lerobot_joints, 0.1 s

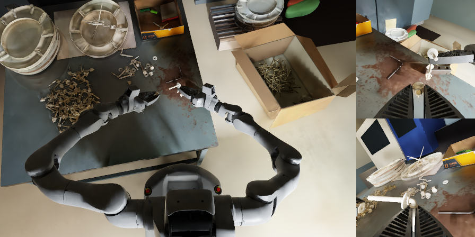R joints -10 -50 -71 -88 82 0 16, 640 12 143, 58 77 -26, 64 -63 -44, 5. L joints -34 79 111 -110 -81 11 -15, 583 144 175, 52 -65 -55, -69 -70 18, 18. Camera 4 30 1389, 34 0 -94, -2 -100 0
{"right_j1.pos": -9.8, "right_j2.pos": -50.5, "right_j3.pos": -70.7, "right_j4.pos": -88.1, "right_j5.pos": 81.9, "right_j6.pos": -0.4, "right_j7.pos": 15.7, "right_grip.pos": 4, "left_j1.pos": -33.7, "left_j2.pos": 79.4, "left_j3.pos": 110.7, "left_j4.pos": -110.3, "left_j5.pos": -80.5, "left_j6.pos": 10.7, "left_j7.pos": -14.7, "left_grip.pos": 15}

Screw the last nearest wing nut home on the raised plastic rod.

{"right_j1.pos": -9.8, "right_j2.pos": -50.5, "right_j3.pos": -70.7, "right_j4.pos": -88.1, "right_j5.pos": 81.9, "right_j6.pos": -0.4, "right_j7.pos": 15.7, "right_grip.pos": 0, "left_j1.pos": -28.3, "left_j2.pos": 79.9, "left_j3.pos": 111.8, "left_j4.pos": -108.9, "left_j5.pos": -78.5, "left_j6.pos": -3.4, "left_j7.pos": -18.7, "left_grip.pos": 11}
